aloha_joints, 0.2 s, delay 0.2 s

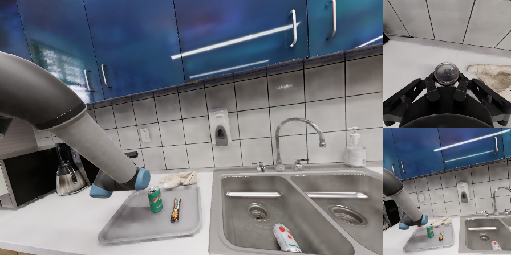R joints -176 -60 115 -190 -84 -6, 667 211 107, 69 16 -70, 22 -98 -1, 54. Camera 47 -309 429, 97 22 -11, 20 -97 -14
[-3.068, -1.048, 2.011, -3.320, -1.460, -0.097, 0.64]

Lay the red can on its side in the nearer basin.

[-3.131, -1.360, 1.959, -2.599, -1.470, -0.127, 0.16]
